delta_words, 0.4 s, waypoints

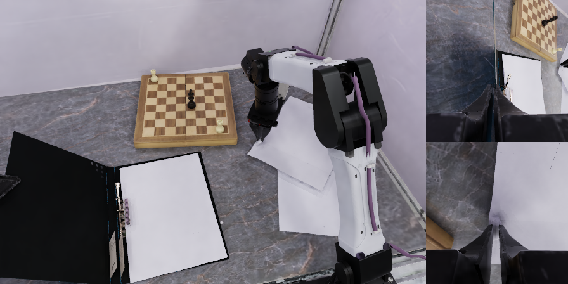R 143 688 588, 14 98 17, 90 -6 -43, 9. L -387 537 340, 14 40 91, 74 -65 17, 2. Camera 717, 1 77 63, 100 -1 0

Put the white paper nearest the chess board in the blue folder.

R left 21 up 27 near 112 tipaway 3 ccw 13 tipleft 2 close 9 L right 0 ccw 1 close 2
